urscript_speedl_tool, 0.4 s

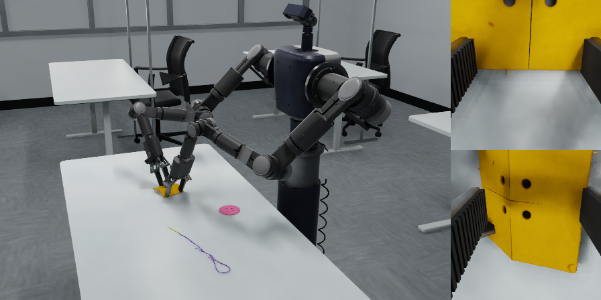R -253 830 1874, 34 86 -39, -56 52 64, 55. L -212 853 1828, -28 91 32, 75 0 67, 60. Camera 864, 0 34 94, 100 0 0

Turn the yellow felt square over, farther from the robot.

speedl(in_tool([0.000, 0.003, -0.007, 0.09, 0.01, 0.00]), a=5) # right
rq_move(72) # right
speedl(in_tool([0.002, -0.001, -0.001, 0.01, 0.00, 0.02]), a=5) # left
rq_move(53) # left
